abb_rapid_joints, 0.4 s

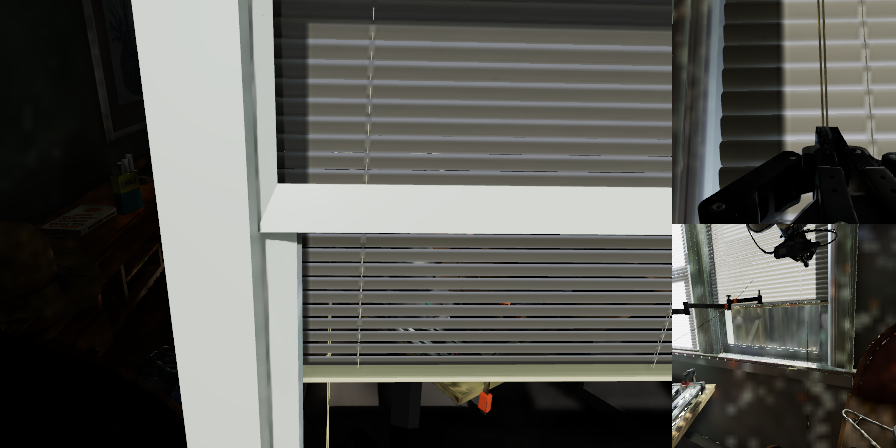R joints 46 -12 -9 -125 69 159 -82, 515 405 547, 43 77 -48, -87 49 0, 5. Camera 817 939 841, -47 -81 -36, -86 50 0
MoveAbsJ [46.4,-12.1,-9.3,-125.4,68.8,158.9,-81.6], vmax, fine, tool0;
g_MoveTo 5.3;

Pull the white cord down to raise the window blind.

MoveAbsJ [48.4,-7.3,-10.6,-128.0,85.0,161.4,-98.4], vmax, fine, tool0;
g_MoveTo 0.4;
